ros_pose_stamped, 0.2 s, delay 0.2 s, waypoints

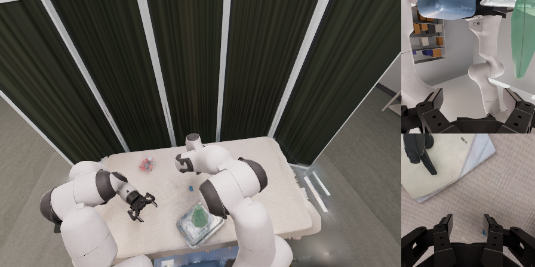R 562 -56 104, -1 0 -100, -92 -39 1, 46. L 283 205 189, -69 -71 12, 72 -70 0, 85. Camera -50 -62 1107, 68 -4 -73, -10 -99 -4
right_pose: {position: {x: 0.5617, y: -0.0561, z: 0.1043}, orientation: {x: 0.834, y: -0.552, z: -0.004, w: 0.001}}
right_gripper: {position: 0.0464}
left_pose: {position: {x: 0.2825, y: 0.2052, z: 0.1892}, orientation: {x: 0.612, y: 0.259, z: -0.688, w: 0.292}}
left_gripper: {position: 0.0845}

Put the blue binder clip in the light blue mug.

right_pose: {position: {x: 0.5237, y: -0.0328, z: 0.0970}, orientation: {x: 0.824, y: -0.567, z: -0.003, w: 0.001}}
right_gripper: {position: 0.0465}
left_pose: {position: {x: 0.2822, y: 0.2047, z: 0.1889}, orientation: {x: 0.615, y: 0.254, z: -0.689, w: 0.289}}
left_gripper: {position: 0.0850}
